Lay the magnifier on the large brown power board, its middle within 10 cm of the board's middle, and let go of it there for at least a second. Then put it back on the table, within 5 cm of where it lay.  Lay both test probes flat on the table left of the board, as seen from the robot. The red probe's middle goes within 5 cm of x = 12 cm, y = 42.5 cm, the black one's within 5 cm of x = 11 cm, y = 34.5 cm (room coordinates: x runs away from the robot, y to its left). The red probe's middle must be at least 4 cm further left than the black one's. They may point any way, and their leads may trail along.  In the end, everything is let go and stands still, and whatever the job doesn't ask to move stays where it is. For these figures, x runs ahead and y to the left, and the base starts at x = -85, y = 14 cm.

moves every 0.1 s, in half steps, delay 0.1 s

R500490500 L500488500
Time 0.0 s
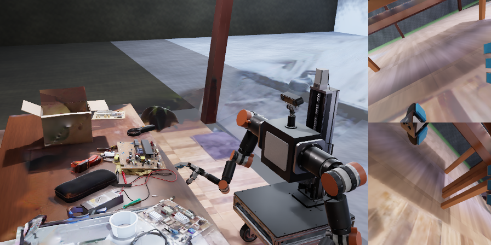C520 R499823827441573466545495411142e596791857 L604845610429537441439508579144e690796630 E500515

R500480500 L500476500
R500478500 L500472500
R500478500 L500474500
R500476500 L498474499
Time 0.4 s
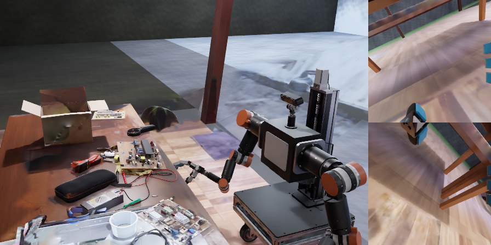C520 R499819827441573466545495411141e596791859 L604840610429538441439508578144e690796629 E500515

R499476502 L498472499
R499478502 L500472500
R500482500 L500476500
R500480500500500500493 L500476500500500500495
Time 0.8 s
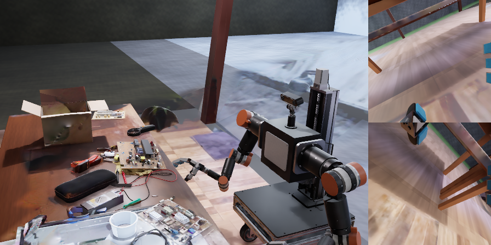C520 R499814827441573466545495411141e595790862 L604834610429538441439508578144e689796628 E500515

R500476500500500500493 L500474500500500500495
R500476500 L498472499
R500478500 L497472501
R500478500 L497472501
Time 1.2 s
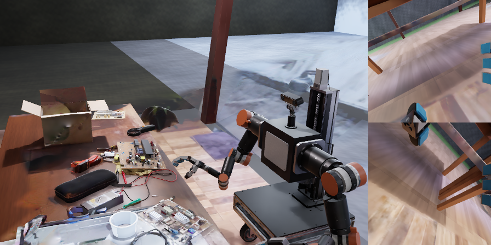C520 R499809827441573466545496411131e594790864 L604829610429538441438508578137e688796627 E500515

R500476500 L500472500
R499476502 L500472500
R499480502 L498478499e504496482
R500480500 L498478499e508496479
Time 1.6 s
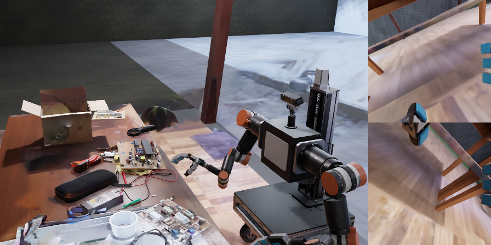C520 R499804827441573466545495411131e593789866 L604823610429538441438508578137e686795626 E500515

R500478500 L502474501
R500476500 L500472500
R500476500 L498472499
R500476500 L498472499
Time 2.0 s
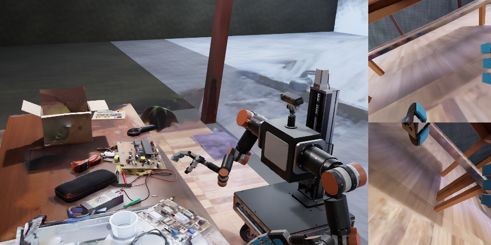C520 R499799827441573467545496411131e592789867 L604817610429538441438508578137e686794623 E500515

R500478500 L500472500e505494474
R500478500 L500472500e509492469
R500480500 L500478500
R498480499500500500493 L498478499
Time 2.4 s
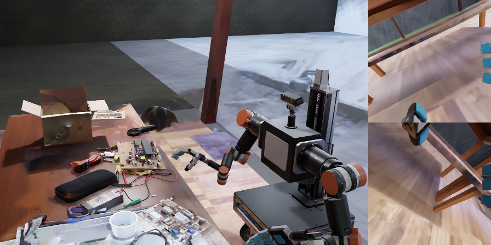C520 R499794827441573466545495411131e591788868 L604811610429538441438508578137e686793619 E500515

R498478499500500500493 L500474500
R500476500 L500472500e503490475
R500476500 L498472499e505490470
R500476500 L500474500
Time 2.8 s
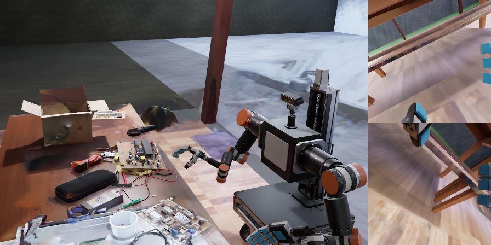C520 R499790827441574467545496411123e590787869 L604806610429538441438507578137e685792615 E500515

R500476500 L500472500
R500476500 L498472499
R499480502 L498476499e503488475
R499480502500500500496 L500476500499500502496e506488472
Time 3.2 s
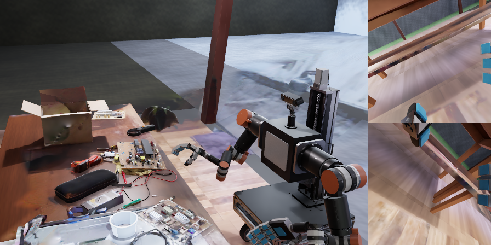C520 R499785827441574467545496411123e588787870 L604800610429538441438507578137e683790612 E500515

R500478500 L502476501
R500476500 L498472499
R500476500 L498472499
R498476499 L500472500e504472484
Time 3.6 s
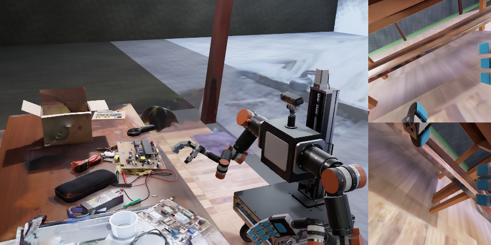C520 R499780827441574467545496411119e587785870 L604794610429538441438508578132e682787608 E500515

R498476499 L499470502e504472484
R500474500 L502470501
R503478499e497488501 L500474500e489482489
R500478500 L500474500e504474491
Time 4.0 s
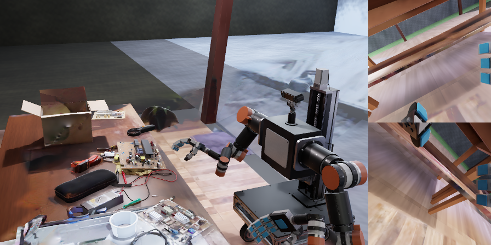C520 R499775827441574467545496411119e587780870 L604789610429538441438507578133e682782607 E500515

R500476500 L499472502
R500474500 L499468502
R500474500e502470501 L502468501e502468494
R500476500 L500470500
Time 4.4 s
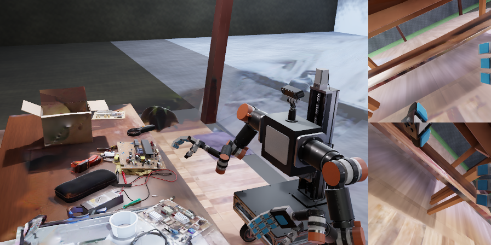C520 R499770827441573467545496411119e587775870 L604783610429537441438507578133e681776607 E500515

R500472500 L502470501
R500474500e496488500 L499470502e484480492
R500480500 L497474501
R502476501500500500492e496486500 L502472501e489480489
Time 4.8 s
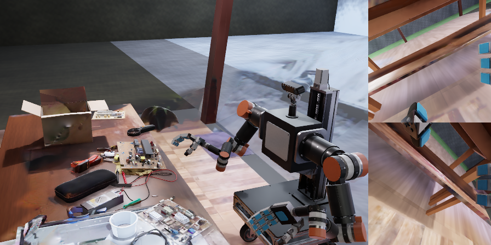C520 R499765827441573467545496411119e588770870 L604777610429537441438508578133e682770607 E500515

R500476500498500499492 L500472500e501474492
R500474500e498468499 L500470500e508466490
R501476498 L500472500
R500472500 L501468503
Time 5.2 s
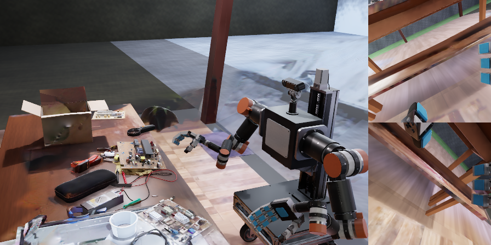C520 R499760827441573466545495411109e588764870 L604772610429537441438507578133e682765607 E500515

R500476500 L497470501
R500474500 L502468501e505466491
R500476500e496488500 L502472501e493480485
R500478500 L500476500498500499496
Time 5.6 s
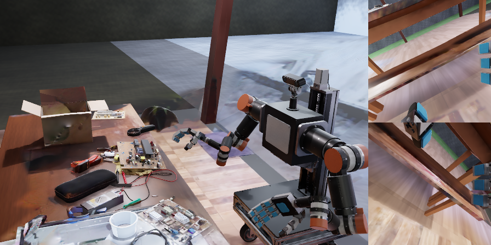C520 R499755827441573466545495411109e588758870 L604766610429537441438507578133e681759607 E500515

R500474500e500470500 L501470503e507466492
R500476500 L497470501e505472487
R500474500 L502470501
R500474500e495486502 L500470500e488482491
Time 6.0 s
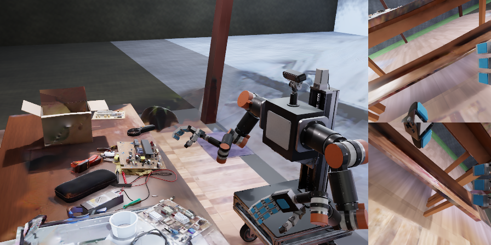C520 R499750827441573466545495411109e588753870 L604760610429538441439508578128e682753607 E500515

R500474500 L498470499e500474496
R500472500e502468501 L502468501e506466496
R500480500 L499476502
R500478500502500501493 L501474503
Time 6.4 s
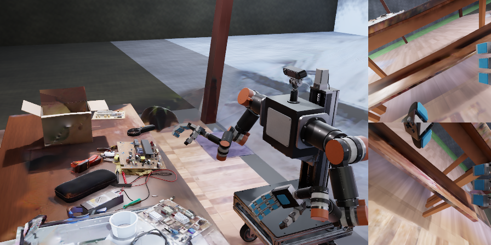C520 R499745827441573466545495411109e588748870 L604754610429538441439508579128e682747606 E500515

R500478500499500502493 L500472500e505474493
R502472501 L502468501e512464490
R500474500e495486502 L502470501e492478488
R498476499 L498470499
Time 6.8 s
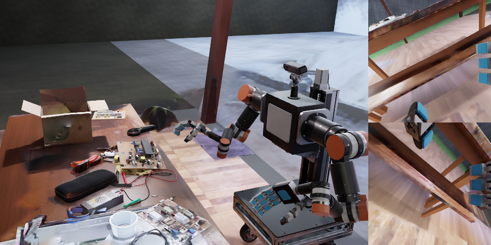C520 R499741827441573466545495411101e589742870 L604749610429538441439508578128e682741606 E500515

R500472500e500468500 L499468502e506466496
R500476500 L499470502e505472491
R502476501 L504474501
R503476499501500498496e497486501 L500474500e495480492
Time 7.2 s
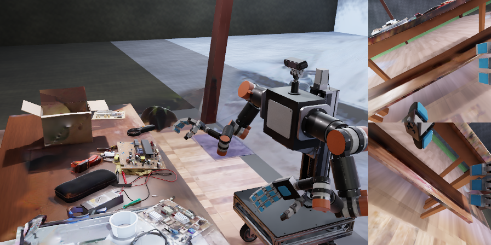C520 R499736827440573466545495411101e589736869 L604743610429538441439508579128e682735607 E500515

R500478500 L498472499e505472491
R498476499 L500470500
R500472500 L501468503
R500474500e502468501 L501470503e504468500
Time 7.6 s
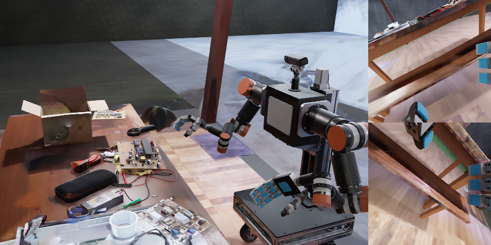C520 R499731827441573466545495411097e589730869 L604737610429538441439508579128e682730606 E500515

R500476500 L500470500e503474493
R500472500 L502468501
R500476500e499486502 L499474502e492482493
R500480500 L497476501499500502496e509474493
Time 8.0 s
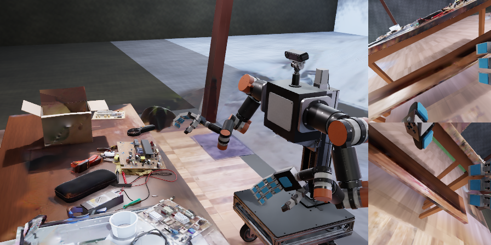C520 R499726827441573466545495411097e589724869 L604731610429538441439508578128e681724607 E500515

R502476501e497484503 L502470501e493478489
R500476500 L500470500
R500472500e500466500 L500468500e506466496
R500476500 L500472500e506472489
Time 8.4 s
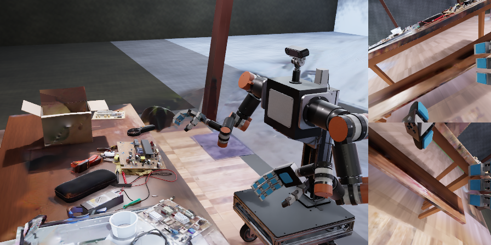C520 R499721827441573466545495411097e590719869 L604726610429537441439508579123e681719607 E500515

R500474500 L504470501
R501474498e497486503 L499468502e486478491
R500478500 L497474501e505474491
R500476500500500500492e497484503 L502474501e493480489
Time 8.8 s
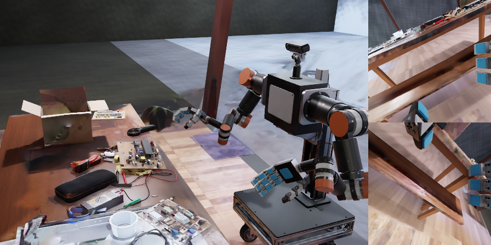C520 R499716827441573466545495411097e590714869 L604720610429537441439508579123e681713607 E500515

R500476500500500500492 L500474500
R500474500e500466500 L500468500e507464494
R500476500 L500470500e505470487
R500472500 L504470501
